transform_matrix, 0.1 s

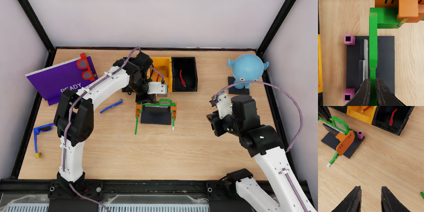R 223 -207 223, 62 35 -70, 49 -87 1, 22. L 343 6 126, -2 -46 -89, -100 5 -1, 7. Camera -164 -6 964, 50 -1 -87, 0 -100 1
right matrix: 0.607 0.494 0.622 0.223 0.350 -0.869 0.349 -0.207 0.713 0.006 -0.701 0.223; gripper: 0.022
left matrix: -0.046 -0.999 -0.016 0.343 -0.887 0.048 -0.458 0.006 0.459 -0.007 -0.889 0.126; gripper: 0.007

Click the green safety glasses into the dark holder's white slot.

right matrix: 0.608 0.493 0.623 0.223 0.349 -0.870 0.348 -0.207 0.713 0.006 -0.701 0.223
left matrix: -0.039 -0.999 -0.027 0.347 -0.891 0.047 -0.452 0.006 0.453 0.006 -0.891 0.107; gripper: 0.000
